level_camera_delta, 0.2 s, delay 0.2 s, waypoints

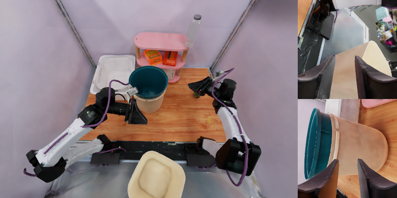R 253 586 439, -59 20 78, 46 88 12, 30. L -27 523 194, 98 19 -9, 8 -74 -66, 31. Camera 859, -1 86 51, 100 2 0

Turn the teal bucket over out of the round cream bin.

R411485457476436540499 L445528581445457487499
